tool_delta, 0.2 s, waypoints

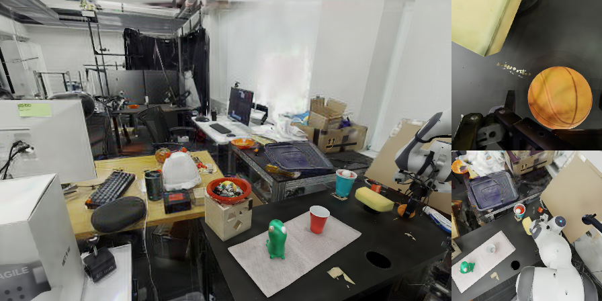R 816 596 820, -10 99 8, 71 1 70, 86. Camera 618, 0 35 94, 100 -1 0

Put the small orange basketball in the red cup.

R505503502499501501436
